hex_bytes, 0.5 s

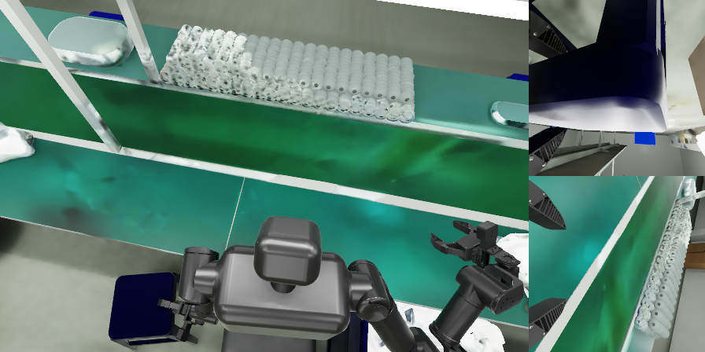R 627 1019 346, -33 59 73, 90 -2 43, 94. L -458 1582 149, -89 41 21, -39 -91 11, 94. Camera 1244, 1 88 47, 100 -2 0

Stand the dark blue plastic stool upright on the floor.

8008008008008008000007227BE56675A596908007
